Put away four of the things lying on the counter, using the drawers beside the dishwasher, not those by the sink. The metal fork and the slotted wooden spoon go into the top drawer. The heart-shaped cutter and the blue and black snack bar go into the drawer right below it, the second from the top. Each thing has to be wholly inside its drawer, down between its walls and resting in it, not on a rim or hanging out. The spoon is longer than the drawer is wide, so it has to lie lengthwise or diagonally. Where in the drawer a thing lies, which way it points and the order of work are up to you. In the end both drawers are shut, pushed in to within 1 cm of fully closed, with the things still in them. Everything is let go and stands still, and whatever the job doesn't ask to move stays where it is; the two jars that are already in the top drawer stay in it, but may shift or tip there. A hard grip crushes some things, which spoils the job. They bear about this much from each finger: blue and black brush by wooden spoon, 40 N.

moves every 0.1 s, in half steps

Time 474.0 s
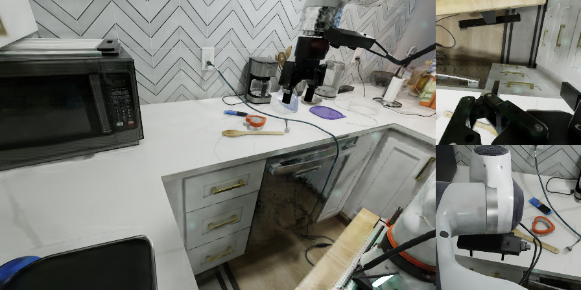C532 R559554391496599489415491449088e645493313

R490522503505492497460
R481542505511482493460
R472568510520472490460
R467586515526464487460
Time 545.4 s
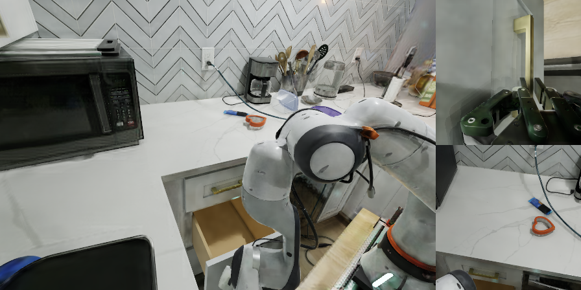C532 R540718360512577563534556425017e554554345

R498496509
R500496508
R500498508
R502500508
R502500508
R502500506
R500500506
R500500506
R499500504
R501500502498490492507
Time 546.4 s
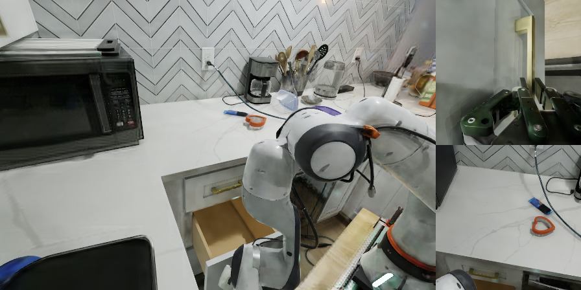C532 R540717360513577563534556425018e554554345

R500498500496482486507
R500498500497474480505
R496498499496470476500
R482478488490476480500
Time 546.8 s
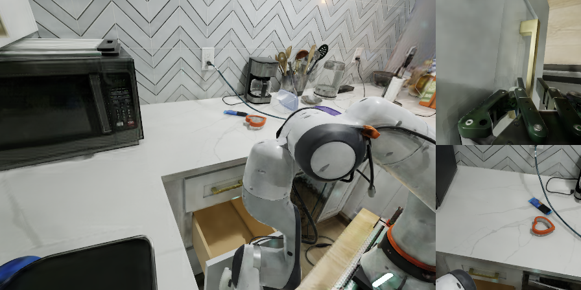C532 R541717360513577563547551428025e555553346

R469460477487482483500
R463432462480488489500
R460408453476492494500
R479378454472496503500
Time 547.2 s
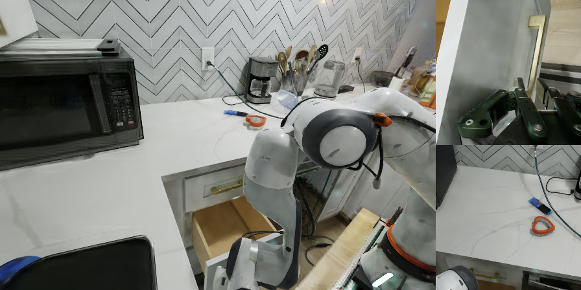C532 R537711357514580559552545427025e556547346

R501358458471498508500
R520342466472500512500
R530332471474500513500
R531328492476502513519
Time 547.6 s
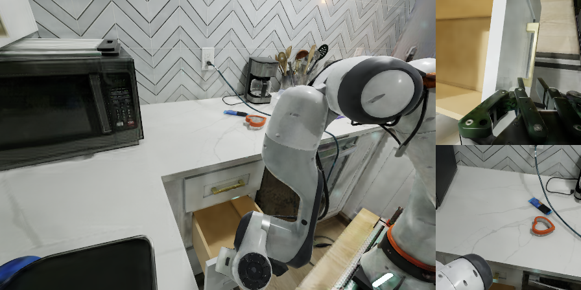C532 R536689352510588546548537420026e570525350

R529328509480504511519
R526332535484508509516
R523338554488510507506
R519344565489510507500
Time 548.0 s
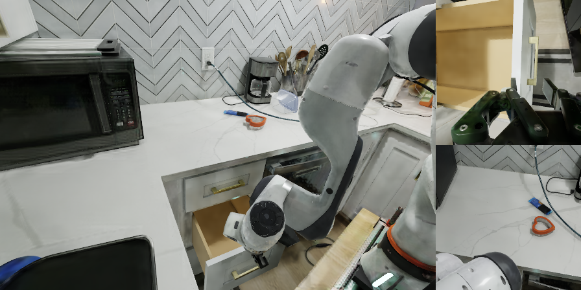C532 R539669356509592539541532414044e587507349

R516348568492510508500
R514350569492508508500
R512350567492508508500
R510350568494508510500
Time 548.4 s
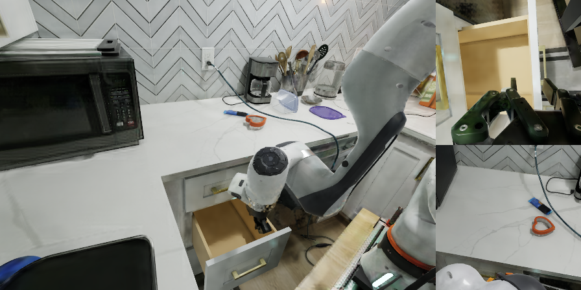C532 R541646369511594531530527408044e609495339

R510350570494508510500
R513352573496508507500
R516354574495508505500
R515358579495510505500
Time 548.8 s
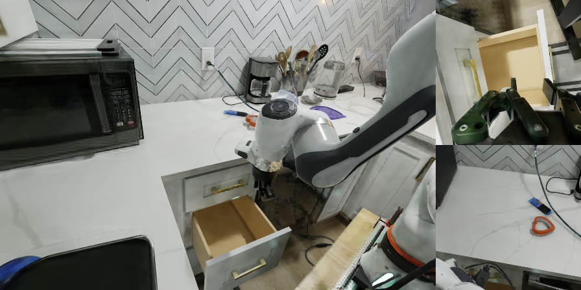C532 R544625381509596527520525405044e625491328

R509362580493510506500
R505378596493512504500
R505394611491512505500
R503428611490510503500
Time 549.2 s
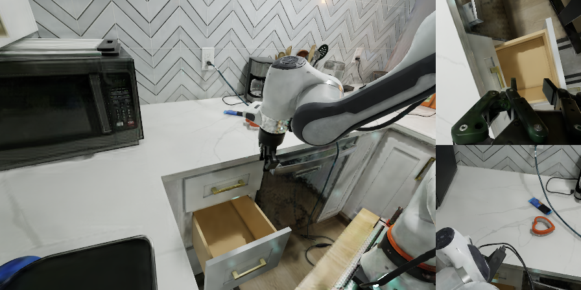C532 R547607395507597523510523403044e634491323

R502454607490508501500
R498474602492508500500
R489490575493504498500
R487498576493504498500
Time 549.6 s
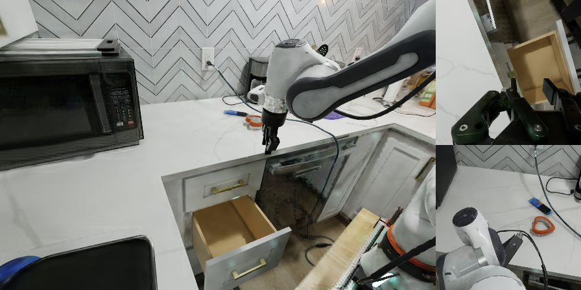C532 R550601409506598520503520402044e633491327

R487502582491504498500
R490502596491504498500
R489502582491502498500
R490504586491502498500
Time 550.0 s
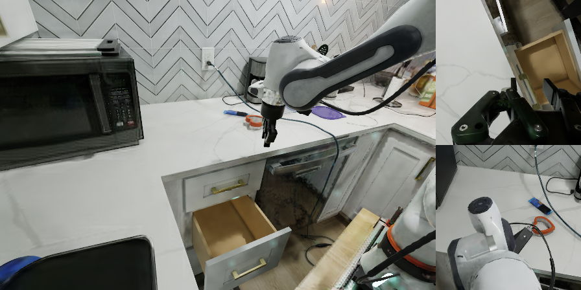C532 R551601419506598518498518402044e629491332

R489504590491504498500
R491504600492504500500
R489504584494502500500
R490506587493502498500
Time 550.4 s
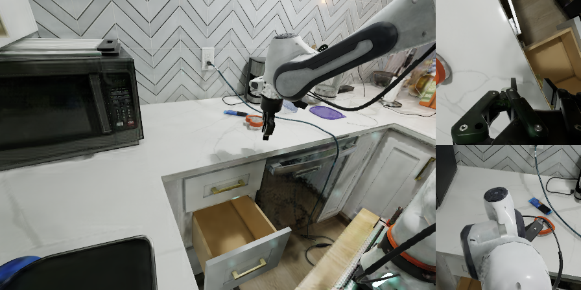C532 R553601431505599515493515401044e624491339

R489506590491504498500
R489504600492504500500
R490506586494502500500
R491508589494502500500
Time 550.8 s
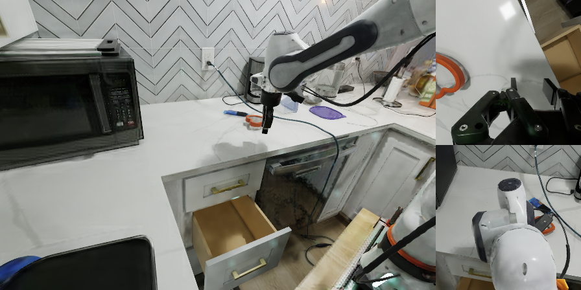C532 R554600443504599513488513402044e621493346

R491508591491504498500
R492508602492504500500
R490508586492502500500
R491510589492502500500
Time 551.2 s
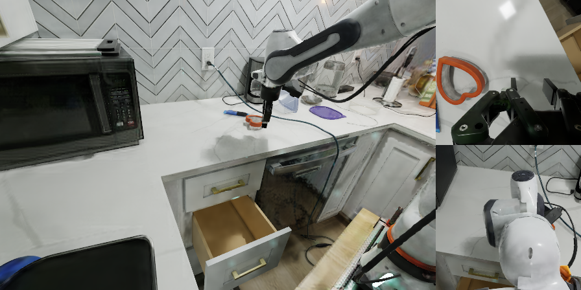C532 R556600453503599511484511402044e617495352

R490512594492504500500
R491510604492504500500
R488512588492502500500
R489512592492502500500
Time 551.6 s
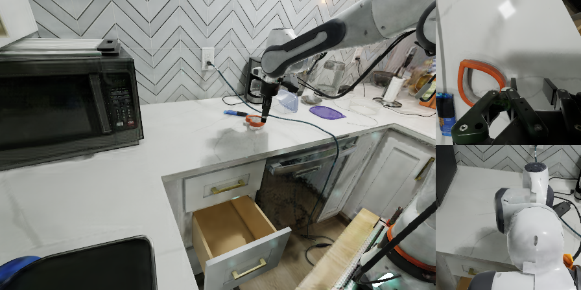C532 R558600466502600508478508403044e613499361

R490514596492502500500
R493512605492504500500
R490514587492502500500
R491516589492502500500
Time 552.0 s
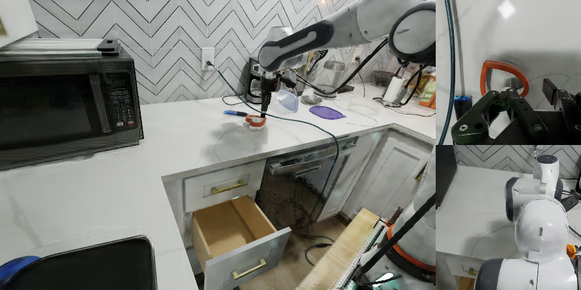C532 R559599477502600505474505404044e610504369

R488516588492502500500
R488514586492502500500
R489516582494502502500
R489518569
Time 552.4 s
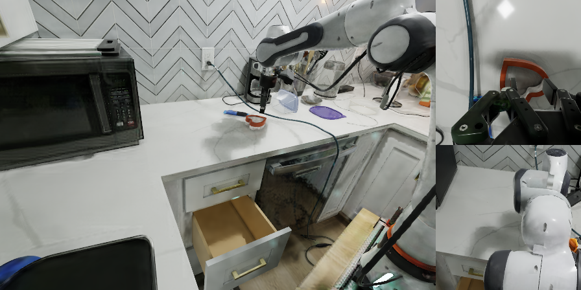C532 R560599487501600503470503405044e608509377

R488518557494498502500
R488516547494498500500
R489514542
R488516539
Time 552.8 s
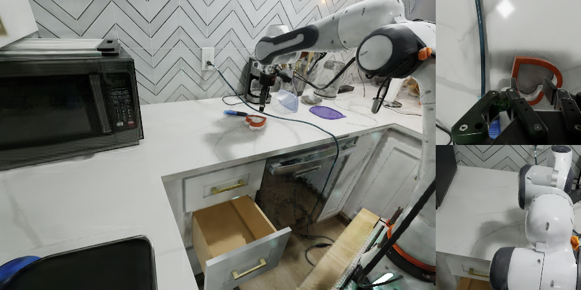C532 R560599493501600502468502405044e607514382

R489518536496496501500
R488518534
R490518532496498501500
R491518527
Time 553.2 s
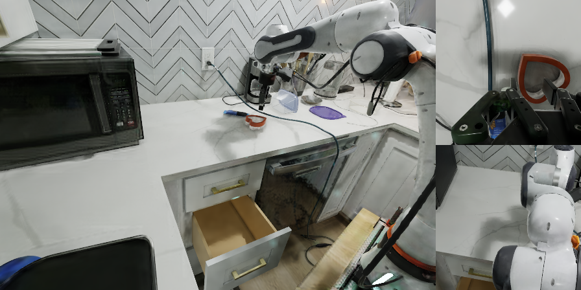C532 R561599496500600502467502406044e606516384

R489518522
R490518515
R489518511
R490516509496496499500
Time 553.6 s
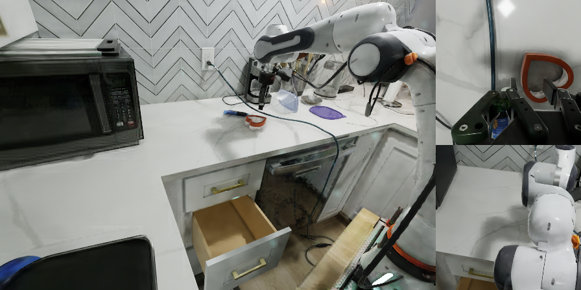C532 R560599497500600501467501406044e606518386

R489516507496496499500
R490516509
R492512508
R495506503
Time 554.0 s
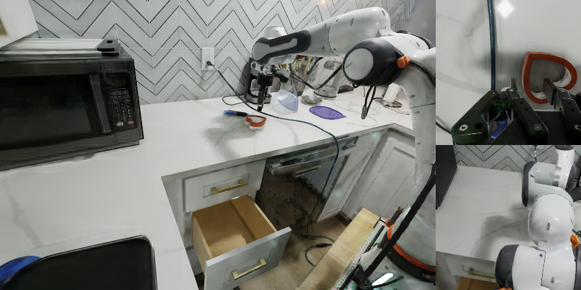C532 R560601498501600500468500405044e605520388

hold
R499496498
R501494498
R501496498
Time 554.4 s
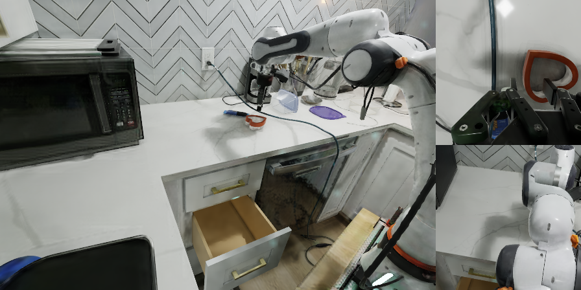C532 R559601499500600500469500405044e605521388

R501498496
R501500496
R501500496
R503500495
R503500497
R503500497
R504524493
R506550490
R504562491
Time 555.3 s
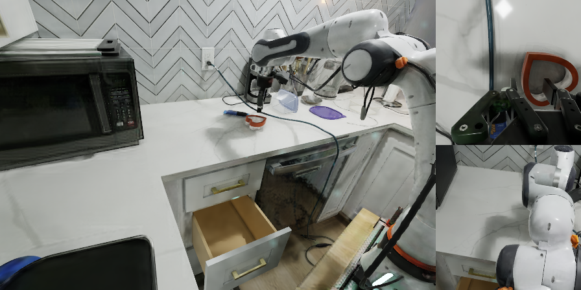C532 R559605497501600498469499405044e605521388

R501564496
R500552500
R499542504
R498532509
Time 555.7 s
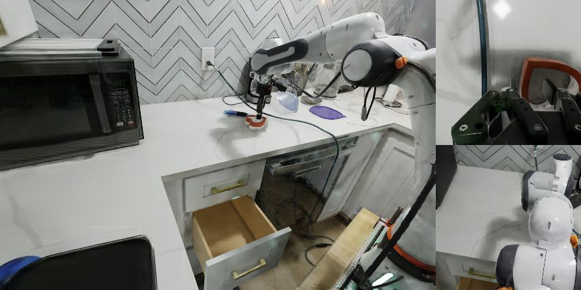C532 R560612496501600498469498405044e605521388

R499524511
R497520511
R497516511
R497514511
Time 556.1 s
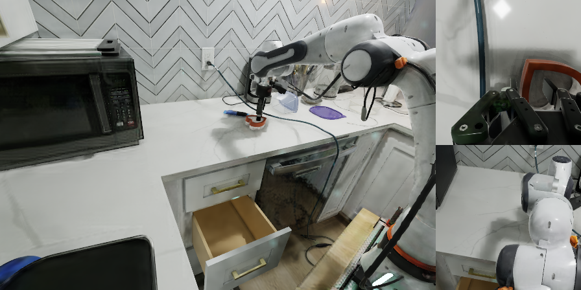C532 R560614496501600498469498405044e605521389

R497512511
R497510511
R497510513
R497510513504502501460
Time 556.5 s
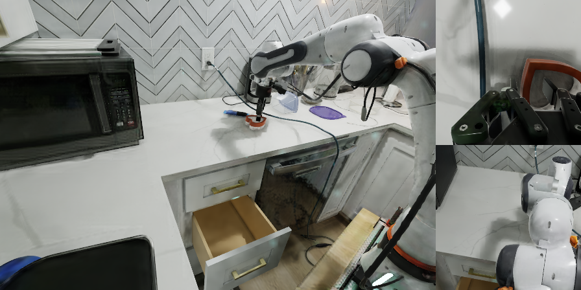C532 R560614496501600498469499405042e605521389

R499510511504502501460
R500506506502502501460
R501504502502502499469
R500500500500500500479
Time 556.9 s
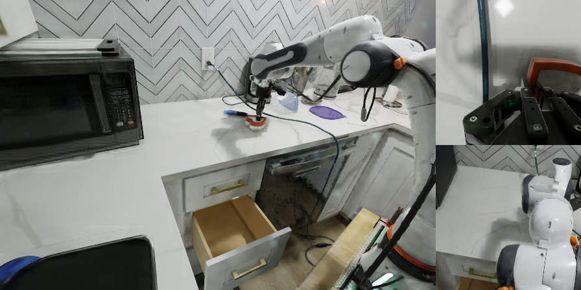C532 R560615497500600500468500405011e605522389

R499498498500500500489
R499480498500502500492
R499462498500502500492
R493428473500510500492
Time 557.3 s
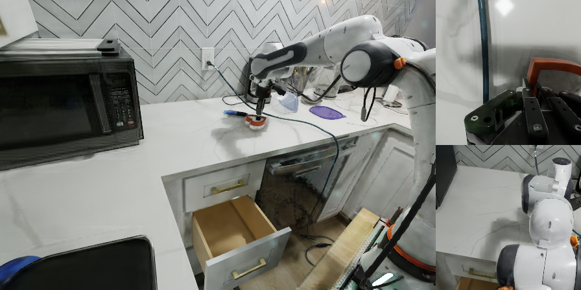C532 R559614497500600500468500405007e605521388

R488400447499520498493
R484408417498524499493
R482428395497524497493
R485456382497522495493
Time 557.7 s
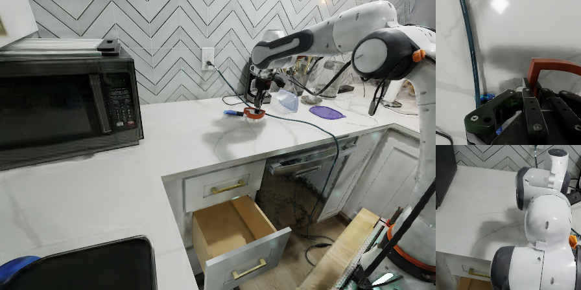C532 R555603490498600501458500409007e606515382

R497476404497516495492
R500488407498516494492
R500492409501518496492
R496494400503520495492
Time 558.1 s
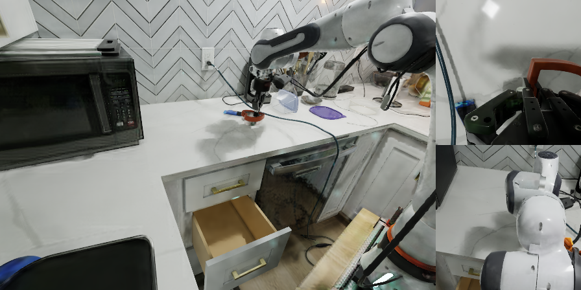C532 R552602479498600498452498412007e607509375

R499490419503516495493
R498488416503516495493
R497486412503518497493
R495488404503520497493
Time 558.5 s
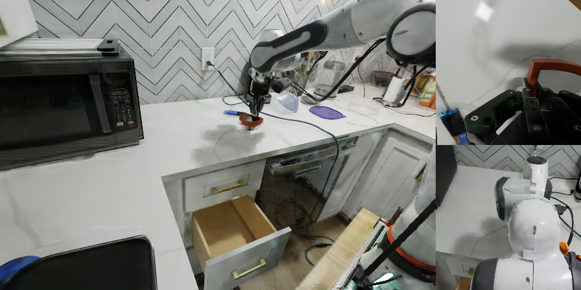C532 R549602467499600498445498416007e609504368

R500488423503514497493
R499488419505514497493
R499488418505516497493
R496490406503520497493
